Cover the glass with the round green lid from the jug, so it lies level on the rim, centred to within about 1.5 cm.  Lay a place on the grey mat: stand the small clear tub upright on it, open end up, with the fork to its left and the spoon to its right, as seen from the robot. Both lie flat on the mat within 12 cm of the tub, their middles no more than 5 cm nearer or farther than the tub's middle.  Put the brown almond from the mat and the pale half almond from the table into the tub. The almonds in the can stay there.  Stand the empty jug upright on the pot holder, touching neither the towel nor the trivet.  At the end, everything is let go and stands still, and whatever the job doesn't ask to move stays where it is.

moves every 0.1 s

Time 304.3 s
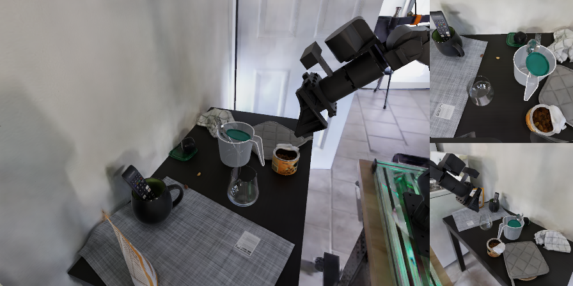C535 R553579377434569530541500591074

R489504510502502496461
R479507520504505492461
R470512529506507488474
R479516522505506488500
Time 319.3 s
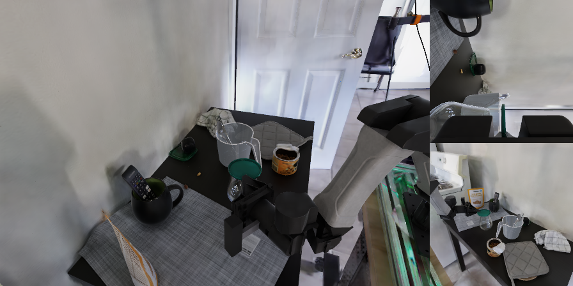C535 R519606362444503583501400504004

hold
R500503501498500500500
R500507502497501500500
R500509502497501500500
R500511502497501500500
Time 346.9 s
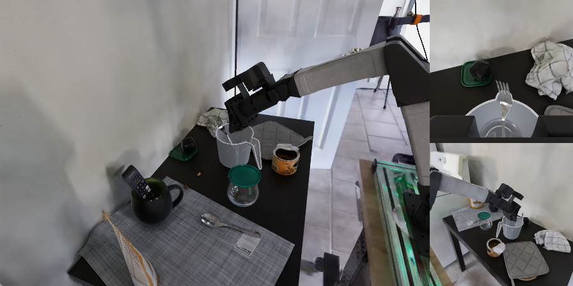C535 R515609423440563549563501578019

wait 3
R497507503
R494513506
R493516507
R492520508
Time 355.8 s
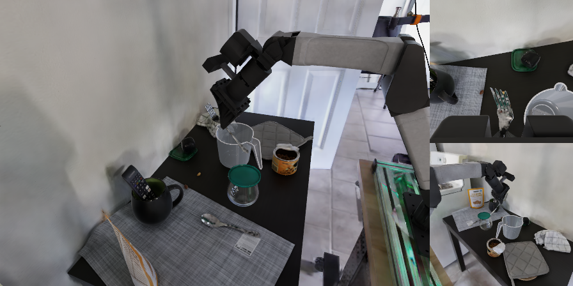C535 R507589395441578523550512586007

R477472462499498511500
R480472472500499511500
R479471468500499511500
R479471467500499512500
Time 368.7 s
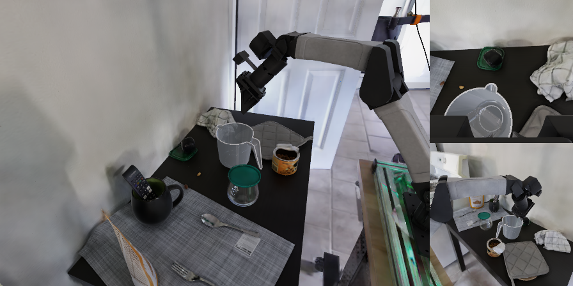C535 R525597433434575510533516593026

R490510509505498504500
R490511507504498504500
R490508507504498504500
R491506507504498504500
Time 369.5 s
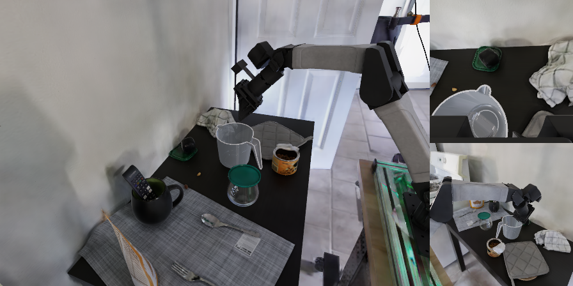C535 R523604435433573511532515594026

R493503505503499503500
R493499505503499502500
R494497504503499502500
R494497504503499502500
R494497504503499502500
R494496504503499502500
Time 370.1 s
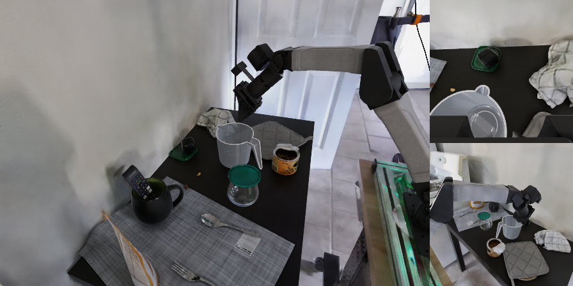C535 R523605435432573511532515594026

R495497504503499502500
R496497503503499502500
R496497502
R498498500
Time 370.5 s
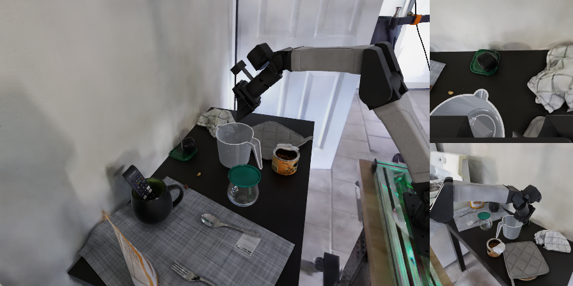C535 R522605436431571512531513594026

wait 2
R502500499
R502500499
R502501499
R502500499
R502501499
R502500499
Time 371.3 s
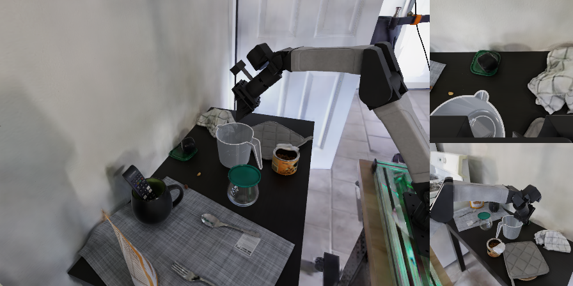C535 R521605436431571512530513594026

hold
hold
R501498500
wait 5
R499507499500503500500
R497514499499505500500
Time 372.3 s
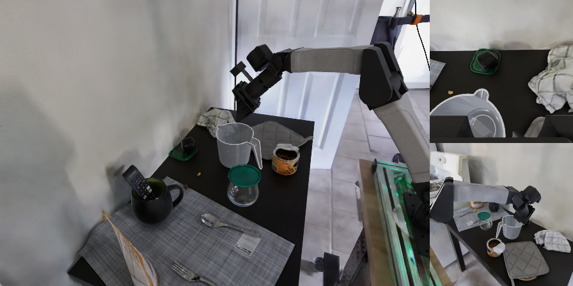C535 R522607436432572512531514594026

R497514500500505500500
R493508503502505502500
R490503506503505503500
R491502506503505503500
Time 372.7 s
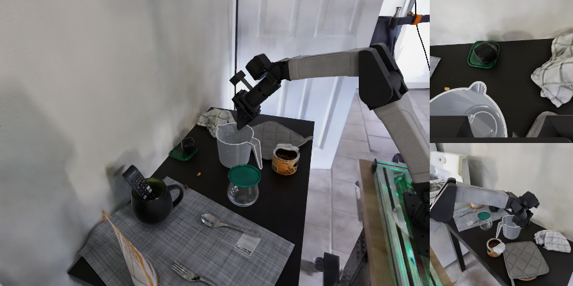C535 R522613435433573512533515593026

R492501506503505503500
R493503505503505502500
R493504505503504502500
R492502505503503502500
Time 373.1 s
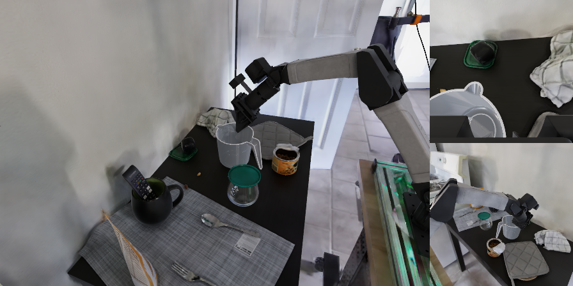C535 R521616435433573514535515592026

R492501505503503502500
R494500505502502502500
R495501503
R496501503
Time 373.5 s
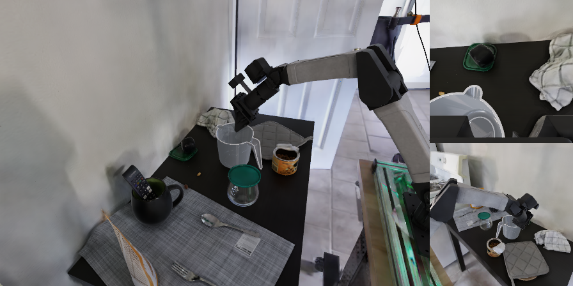C535 R520615436432572515535514592026

R496502503
R497502502
R497502502
R497502502
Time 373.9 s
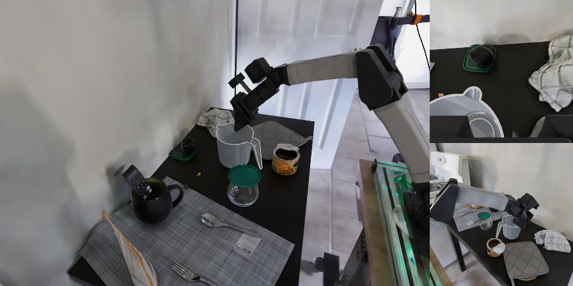C535 R520615436432571516536514592026

R498502501
R498502501
R499503500
R500503500
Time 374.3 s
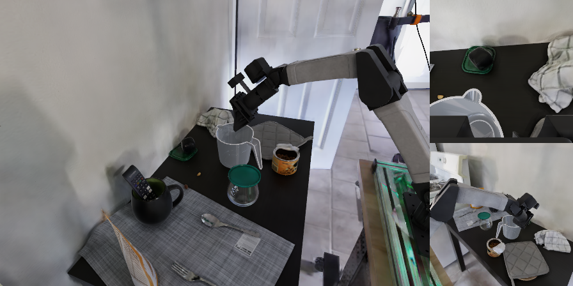C535 R519615436431571517537513592026

R500503500
R501503500
R501503500
R500503500
R501503500
R501503500
R500503500
R501503500
R500502500
hold
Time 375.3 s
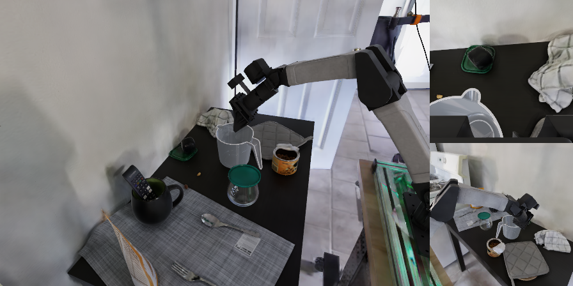C535 R519616436432571517537513592026

hold
hold
R500499500500500500495
R500499500500500500495
R500499500500500500489
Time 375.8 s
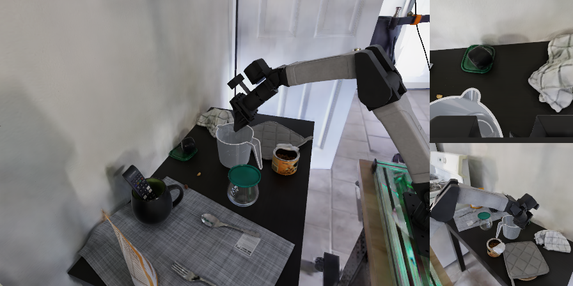C535 R520616436432571517537513592017

R500499500500500500491
R500499500500500500491
R500499500500500500495
R500499500500500500495
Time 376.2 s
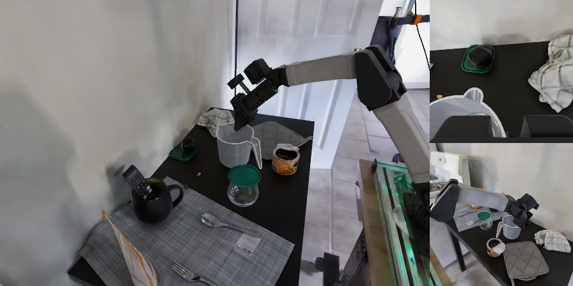C535 R519616436432571517537514592005

R500499500501500500495
R500499500501500500495
R500499500500500500495
R500499500500500500505
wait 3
R503487501500502500490
R506475502500505500495
R516468505500512500495
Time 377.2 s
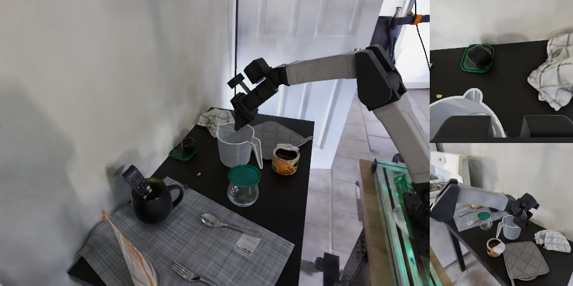C535 R520616436433572518539514591005

R525462508500520501496
R531459509501525503496
R533457509502528504496
R532460513503529505496
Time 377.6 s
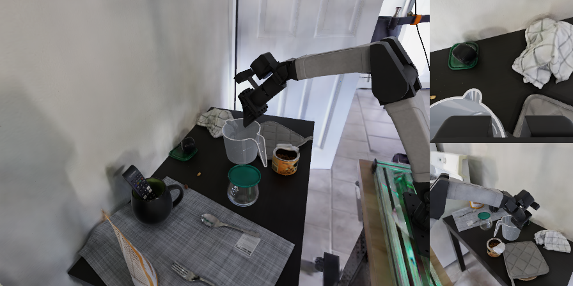C535 R529611436441576529557513581005

R529465516504530506496
R528471516504530506496
R529475514504531506496
R528475514505531507496
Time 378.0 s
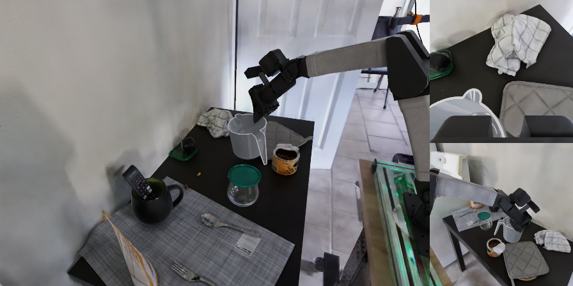C535 R538609438453576544577511563005

R528473514505531507496
R527471515506531507496
R527470515507531508496
R527472513506531507496
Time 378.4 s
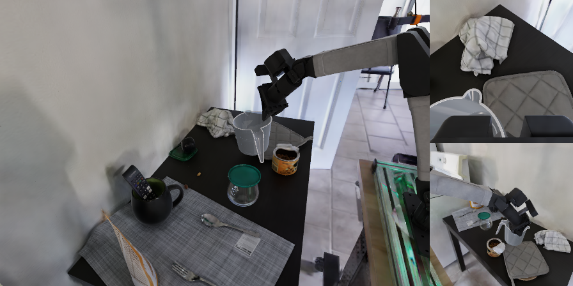C535 R546608439468576557591510539005

R527475511506531507496
R526477510505531507496
R528480507504531506496
R528481504504531505496
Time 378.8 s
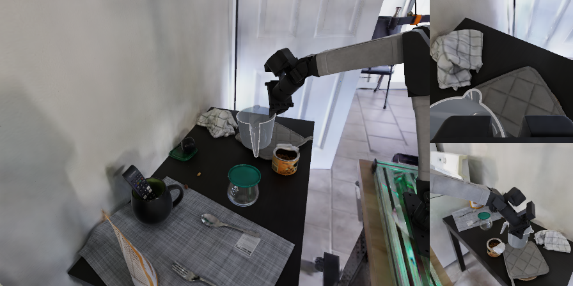C535 R552607442484574566599510513005

R528482503503531504496
R527481502503531504496
R526480502504531505496
R523479504505531505496
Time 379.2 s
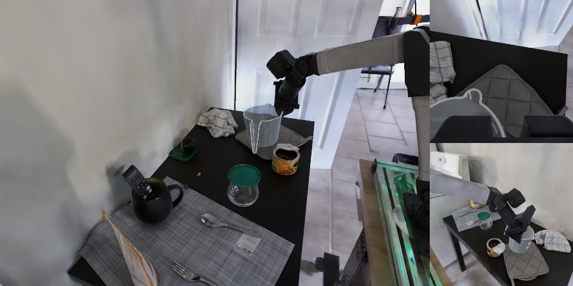C535 R559606441504574568598509485005

R523482504505531505496
R522489504504531504496
R522499503503531503496
R519510502502527502496
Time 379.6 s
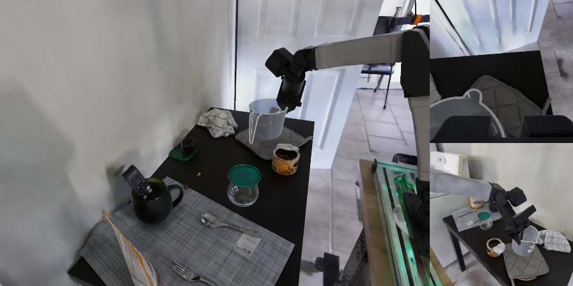C535 R564604442521572567590512459005

R517513501501522501496
R513510501502518502496
R508505504503515502496
R505499505504511503496
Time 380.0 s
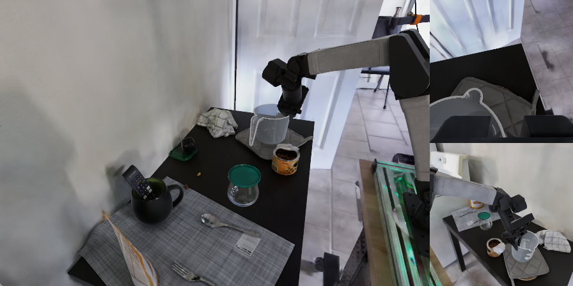C535 R567610441532572561583510445005

R503499506504508502496
R503502504503506502496
R503504504503505501496
R503506504502504501496
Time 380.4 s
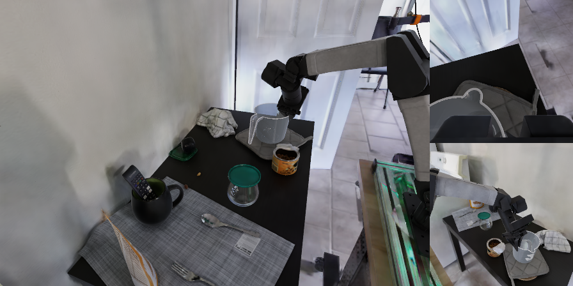C535 R568610442533572561580512442005

R503506503502503501496
R502505503
R502505502
R502504502
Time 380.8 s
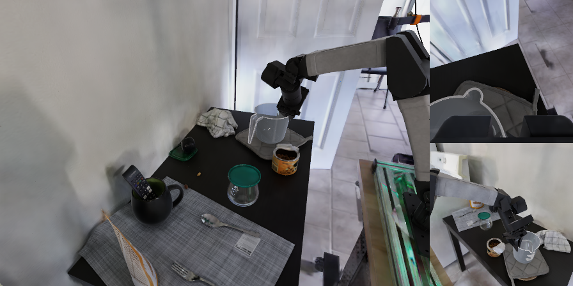C535 R568611442534572561580513441005

R502504502
R503504502
R502504502
R502503501
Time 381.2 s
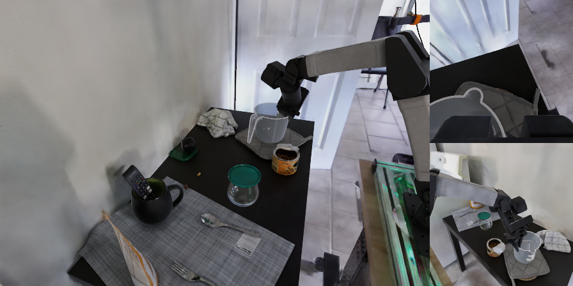C535 R568611443534571562579514441005

R502503500
R502503499
R502502499
R502502499
